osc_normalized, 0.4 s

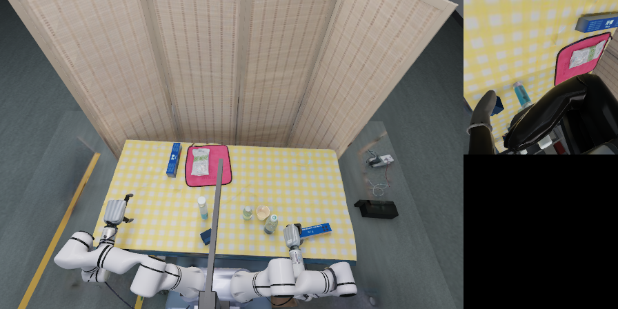R 268 -387 116, 27 -51 -81, 88 47 0, 62, tips -16 89 130, -25 140 137, -30 87 92, -42 91 72, -59 88 68. L 297 436 273, 46 -44 -77, 88 10 47, 98, tips 11 67 139, 22 155 138, 32 82 94, 39 80 74, 53 87 60. Camera -103 -29 1418, 54 1 -84, 6 -100 3

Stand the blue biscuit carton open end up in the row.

[0.071, -0.098, -0.125, 0.067, 0.043, -0.167, -0.32, 0.000, 0.000, 0.000, 0.000, 0.000, 0.000, 0.000, 0.000, 0.000, 0.000, 0.000, 0.000, 0.000, 0.000, 0.000, 0.000, 0.000, 0.000, 0.000, 0.000, 0.000, -0.97, 0.000, 0.000, 0.000, 0.000, 0.000, 0.000, 0.000, 0.000, 0.000, 0.000, 0.000, 0.000, 0.000, 0.000, 0.000]
